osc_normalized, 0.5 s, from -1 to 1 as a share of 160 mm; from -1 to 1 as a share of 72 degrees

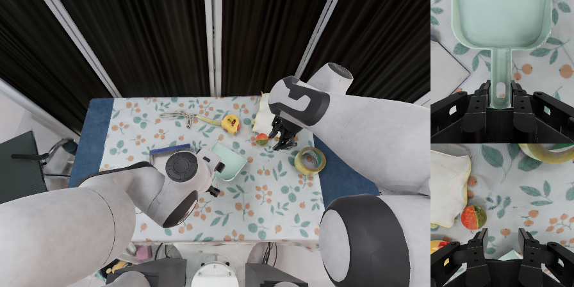R 520 -213 106, -17 30 -94, -96 -25 10, 42. L 352 28 78, 10 -7 -99, -51 -86 1, 23. Camera 173 -44 871, 39 5 -92, 6 -100 -3

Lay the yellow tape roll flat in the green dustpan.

[0.005, -0.373, -0.028, 0.023, -0.025, -0.007, 0.01, -0.054, -0.154, -0.190, 0.002, -0.002, 0.286, 1.00]
